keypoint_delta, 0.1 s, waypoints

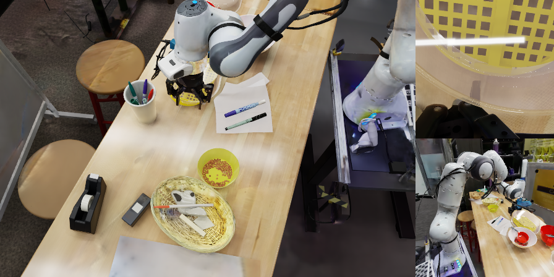R -52 846 553, -6 99 -14, 98 3 -20, 69. Camera 872, 1 89 45, 100 -1 0

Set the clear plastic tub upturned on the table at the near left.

R497503500496501510506502510
